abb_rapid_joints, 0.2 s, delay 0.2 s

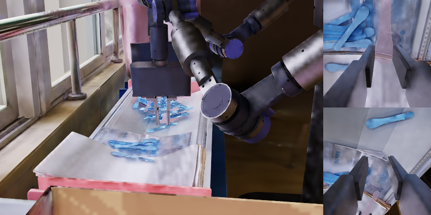R joints 144 -97 -92 -67 5 122 92, 495 -98 107, -5 8 -100, -91 -40 1, 25. L joints 41 89 -46 -84 -43 108 18, 452 95 86, -2 -16 -99, -100 -5 3, 22. Camera 316 1157 471, 12 -94 -31, -99 -13 0
T_ROB_R: MoveAbsJ [144.2,-97.4,-92.0,-67.5,5.2,121.9,91.7], vmax, fine, tool0;
T_ROB_R: g_MoveTo 25.1;
T_ROB_L: MoveAbsJ [40.8,88.6,-46.2,-84.3,-43.3,108.1,17.9], vmax, fine, tool0;
T_ROB_L: g_MoveTo 22.3;

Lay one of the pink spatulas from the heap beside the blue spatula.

T_ROB_R: MoveAbsJ [145.7,-90.6,-90.8,-65.5,2.2,123.8,92.9], vmax, fine, tool0;
T_ROB_R: g_MoveTo 24.6;
T_ROB_L: MoveAbsJ [33.9,82.0,-40.7,-75.3,-53.6,103.8,63.1], vmax, fine, tool0;
T_ROB_L: g_MoveTo 16.9;
